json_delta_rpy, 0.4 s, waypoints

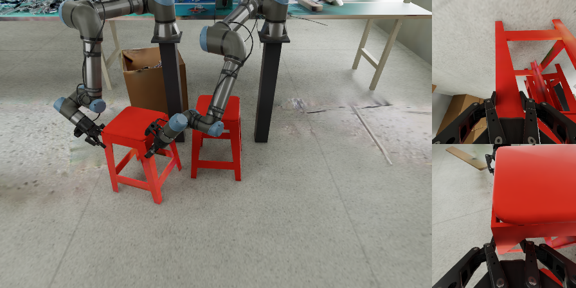R -552 364 -400, 20 61 -77, 95 -31 0, 57. L -474 607 -403, -23 -70 -67, 95 -31 0, 56. Camera -1612 -3 553, 76 2 -64, 1 -100 -1

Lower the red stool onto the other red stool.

{"right": {"position": {"x": 0.0, "y": 0.0, "z": 60.0}, "rotation": {"roll": -0.1, "pitch": 0.0, "yaw": 0.4}, "grip": 0.19}, "left": {"position": {"x": 0.0, "y": 0.0, "z": 60.0}, "rotation": {"roll": 0.0, "pitch": -0.1, "yaw": -0.2}, "grip": 0.18}}
